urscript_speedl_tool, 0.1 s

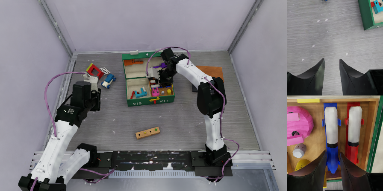R 95 868 575, -43 90 6, -10 -12 99, 23. L -248 747 396, 5 69 72, 99 3 -10, 24. Camera 955, -2 87 50, 100 2 0

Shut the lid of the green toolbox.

speedl(in_tool([0.034, 0.003, -0.075, 0.00, 0.00, 0.00]), a=5) # right
rq_move(162) # right
speedl(in_tool([0.190, 0.095, 0.168, 0.14, 0.14, -0.05]), a=5) # left
rq_move(187) # left
